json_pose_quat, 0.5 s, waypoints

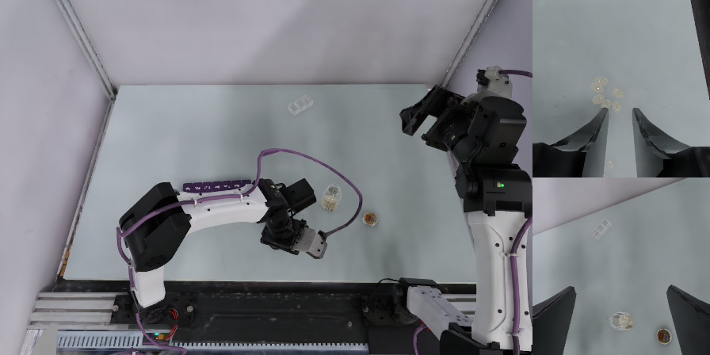R 303 -293 382, 95 5 -32, -8 -92 -37, 85. L 166 -3 45, -12 -25 -96, -91 42 0, 22. Camera -177 14 963, 51 2 -86, 1 -100 -1
{"right": {"position": [0.303, -0.293, 0.382], "rotation": [0.133, -0.800, 0.143, -0.568], "gripper": 0.085}, "left": {"position": [0.166, -0.003, 0.045], "rotation": [0.119, 0.535, -0.833, 0.074], "gripper": 0.022}}

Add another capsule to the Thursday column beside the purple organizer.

{"left": {"position": [0.165, -0.010, 0.042], "rotation": [0.128, 0.522, -0.840, 0.072]}}
